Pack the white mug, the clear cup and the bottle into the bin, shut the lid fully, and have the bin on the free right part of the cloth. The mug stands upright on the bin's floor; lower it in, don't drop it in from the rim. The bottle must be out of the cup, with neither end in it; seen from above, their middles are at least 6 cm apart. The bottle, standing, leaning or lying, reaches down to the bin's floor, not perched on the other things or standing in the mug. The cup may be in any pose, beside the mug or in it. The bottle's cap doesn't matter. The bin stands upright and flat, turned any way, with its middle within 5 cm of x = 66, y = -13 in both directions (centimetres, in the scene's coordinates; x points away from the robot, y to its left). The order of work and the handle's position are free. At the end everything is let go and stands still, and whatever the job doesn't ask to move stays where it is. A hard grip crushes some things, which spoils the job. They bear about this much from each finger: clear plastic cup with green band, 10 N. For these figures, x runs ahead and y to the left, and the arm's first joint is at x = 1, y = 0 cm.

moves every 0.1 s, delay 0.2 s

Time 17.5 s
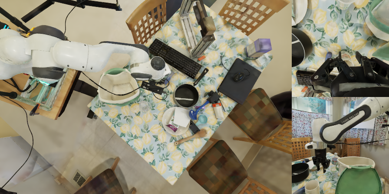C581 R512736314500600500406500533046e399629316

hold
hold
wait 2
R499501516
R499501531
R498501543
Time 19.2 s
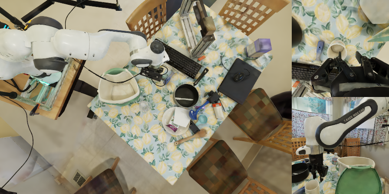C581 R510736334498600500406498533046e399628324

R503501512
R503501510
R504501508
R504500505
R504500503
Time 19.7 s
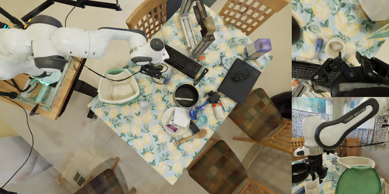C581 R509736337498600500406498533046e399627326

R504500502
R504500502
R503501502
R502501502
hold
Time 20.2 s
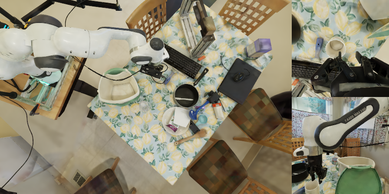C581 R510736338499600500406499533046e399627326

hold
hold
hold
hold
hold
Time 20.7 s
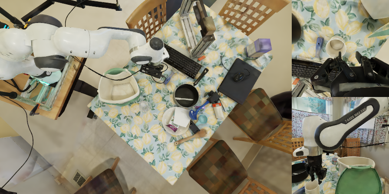C581 R510737338500600500406500533046e400628326

hold
R503515498
R505530497
R506532498
R507540498
R509543499
R510535499
R511527498
R511516498499500499460
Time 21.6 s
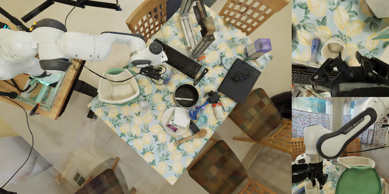C581 R509747338499600501406499533046e401632325

R511508498499500499460
R510504498499499499460
R509503498499499499467
R508504498499499499477
R507504499499499499486
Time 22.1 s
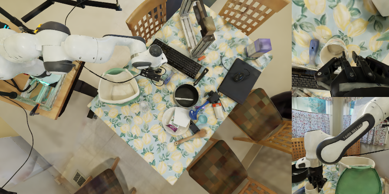C581 R510752338499600501406499534019e402636325

R503483498499499500494
R498461497499499500494
R489442492499499500494
R479425487
R466416483
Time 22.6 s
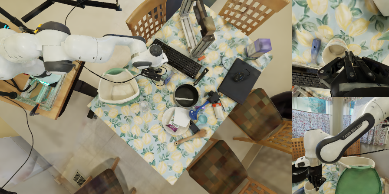C581 R512749338501600501406501534006e402635325

R465434485500499503494
R458437486501499504494
R454438488502499504494
R451433488503499504494
R450426486503498503494
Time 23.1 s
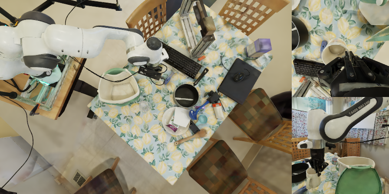C581 R508727332502600498406503534006e395619324

R457441491503498503494
R456440491503498502494
R454440491502498502494
R450435488502498502494
R442435482502498502494
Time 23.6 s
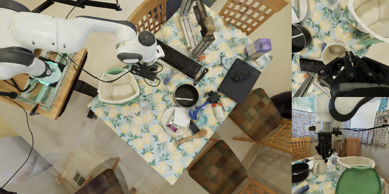C581 R500709327502600498406502535006e386605322

R451450487503498502494
R446454485503498502494
R444467485503497502494
R441473483502497502494
R440477482502498501494
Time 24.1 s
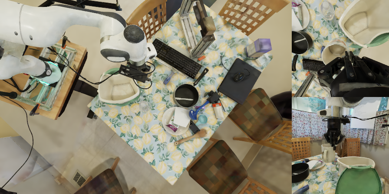C581 R487691319501600498406501535006e371592321

R440482481502498501494
R440485481502498500494
R444488481502498499494
R456489487502498498494
R463490490502498497494
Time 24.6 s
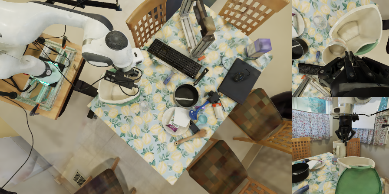C581 R471686310498600499406498535006e359584322

R468490493502498497494
R471491494502498497494
R474490494502498497494
R478490495502498497494
R481490496502498496494
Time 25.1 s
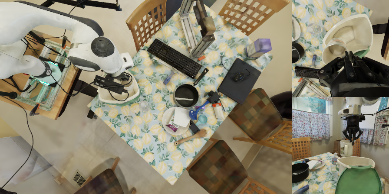C581 R460686305497600499406497534006e350581323

R483490498502499496494
R484490498502499497494
R484490498502499497494
R485490498502498497494
R487490500502498497494
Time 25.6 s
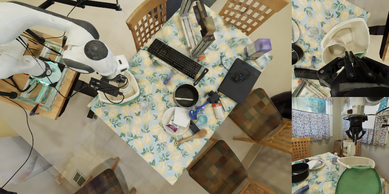C581 R456686303497600498406498535006e347579324

R490490502502498497494
R492490503502498496494
R493490503502498496494
R494491503502499497494
R494491503502499497494
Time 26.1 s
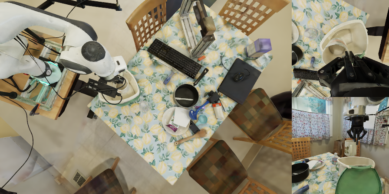C581 R454686302497600498406498534006e345579325

R494491502502499497494
R495493501
R497496501
hold
R501502501
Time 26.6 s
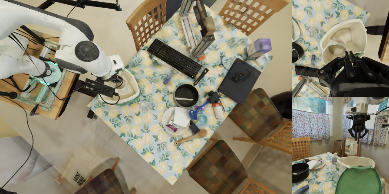C581 R452684302500600500406500533006e342578326

R502503500
R503502500
R503502500
R503501500
R503501500
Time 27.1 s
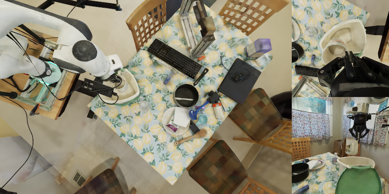C581 R451683303500600500406500533006e340578326

R503501500
R503501500
R503501500
R503500500
R503499500
R502499500
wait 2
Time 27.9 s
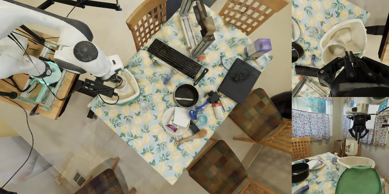C581 R452684302500600501406500533006e341578326

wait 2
R498515501
R497530501
R497543501
R496541501
R496543501
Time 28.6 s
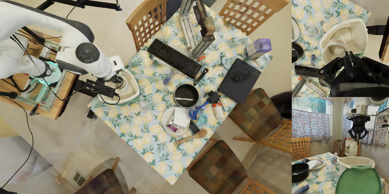C581 R452687302500600501406500533006e343578325

R496544500
R496547499
R495539499
R495540498
R496541497497500500494
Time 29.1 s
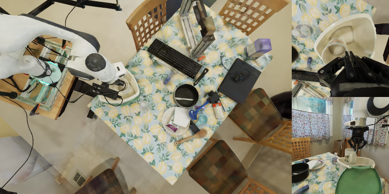C581 R452704303500600503406499533006e350581322

R496545497497500500494
R495539497497501500494
R495541497497501500494
R495543497497501500494
R495546497497501500494
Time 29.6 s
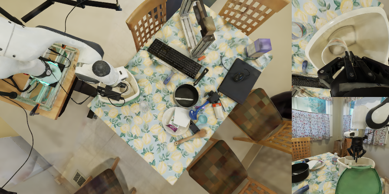C581 R452719304500600503405499532006e358584319

R495539498497501500494
R495540498497502500494
R496538499497502500494
R497535499497501500494
R497532500497501500494
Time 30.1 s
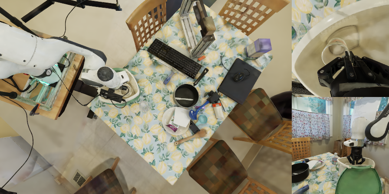C581 R452734303500600503405499532006e367590315

R498522500497501500494
R499518499497501500494
R500514499497501500494
R500513499497501500494
R499513499497501500494
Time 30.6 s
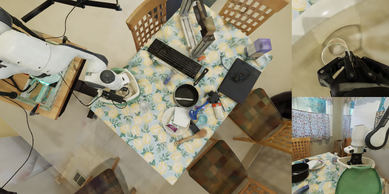C581 R451744303500600503405499532006e373595313

R498512499497501500494
R498512499497501500494
R498511499497501500494
R498510500497500500494
R498507500497500500494
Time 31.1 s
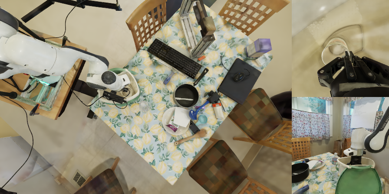C581 R452748303500600503406499533006e375597312

R498505500497501500494
R498502499497501500494
R498502499497501500494
R497502499497501500494
R497502499497500500494
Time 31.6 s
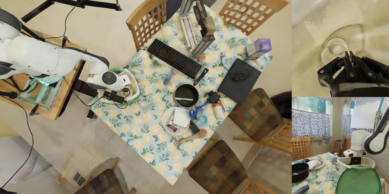C581 R452750303500600503405499533006e377598312

R497502500
R497501501
R497501500
R496501500
R496501500
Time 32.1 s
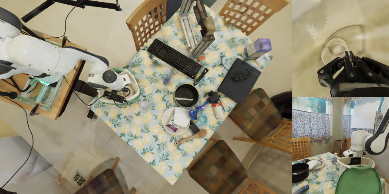C581 R452750303500600501405500533006e377598313

R496501500
R496501500500501500515
R496501500500501500515
R496501500500500500514
R496501501500500501505
R497477501
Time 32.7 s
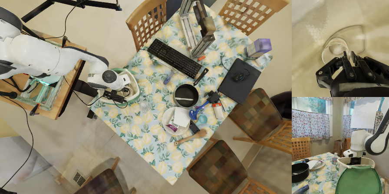C581 R452750302500600500406500533019e377598313

R498453501
R497430501
R494415503
R491409505
R488410505502500502500
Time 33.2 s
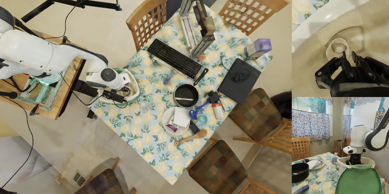C581 R454741301501600499406502533022e372594315

R493417500503499502500
R499423496503498502500
R512448488503497501512
R525470482503497501512
R533489478504497501510
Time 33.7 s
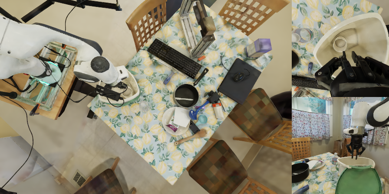C581 R454713300502600497407503536022e355583321

R528500483504497502500
R532505480504497502509
R535506478504497502509
R540505474503496502509
R533503479503496502500
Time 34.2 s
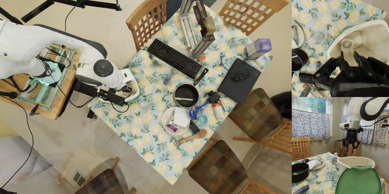C581 R464705292505600496407506536038e358585318

R535504478503496502509
R536504476502496502509
R539503474502496502506
R533503477502496502500
R530504479502497502509
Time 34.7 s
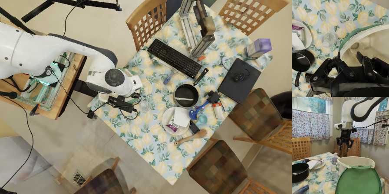C581 R475706285506600497407507536052e366590314

R526504481502497502509
R523503483502496502509
R520503485502496502500
R516503487502496502500
R513503490502496503500
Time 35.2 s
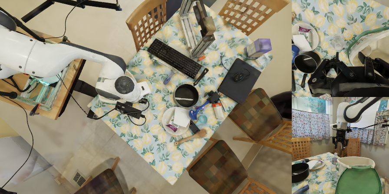C581 R486706277508600496407509536061e374596310

R511502491502496503500
R510502492502496503500
R510502492502496502500
R509502492502497502500
R506502493502497503500
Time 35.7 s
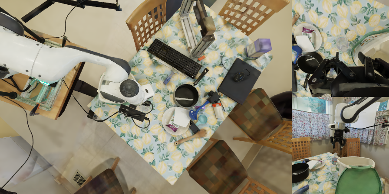C581 R490707274508600496407509536061e377600309

R504502495503497503500
R502502497503496503500
R501501498503496503500
R500501498503496503500
R500501499503496503500
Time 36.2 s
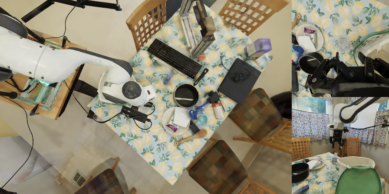C581 R492707272508600495407509536061e379601308

R501501499502497502500
R501502501
R501501503
R501501504
R500499504
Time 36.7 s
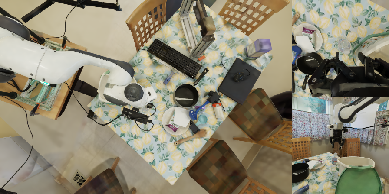C581 R492707271506600496406507533061e380603307

R500499503
hold
hold
hold
hold
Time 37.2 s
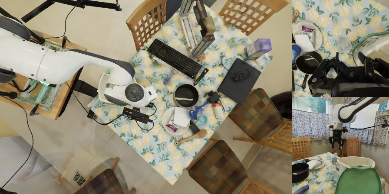C581 R492707272506600498406506533061e380603307

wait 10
R500510500500500498500
R500518500499500497500
R501524500499500496500
R503523500499500495500
R504522499499500496500
R505519498499500497500
R505518498
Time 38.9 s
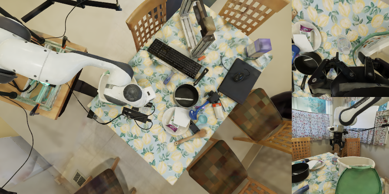C581 R492712273507600498406508533061e380603306

R506516498
R506516497499500497500
R506516497499500497500
R506516497
R506513497
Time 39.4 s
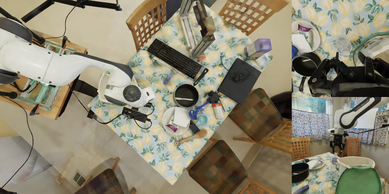C581 R491717273508600498406508533061e381604306

R506510497
R507507497
R506506497
R506506497
R506506497
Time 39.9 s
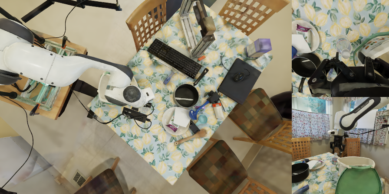C581 R491719273508600498406509533061e381605306

R505506497
R503505497
R502502498
R501500498
hold
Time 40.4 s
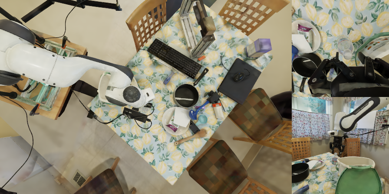C581 R493720273510599498406511533061e382606305

hold
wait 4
R500499500499500501460
R500499500499500501460
R500499500499500501460
R499499501500501501460
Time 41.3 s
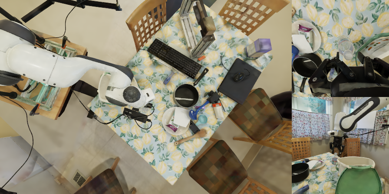C581 R493720272511599497406511532053e382606305

R499500501500501501462
R498500501500501501471
R496493501500501501473
R495486502500501501473
R493464502500501501473
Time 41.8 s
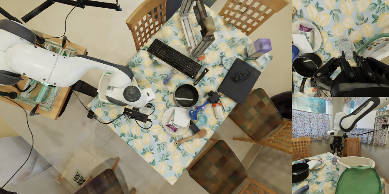C581 R493720272511599496406511532028e382606306

R492442503
R492425504
R491417505
R490417507
R491420508
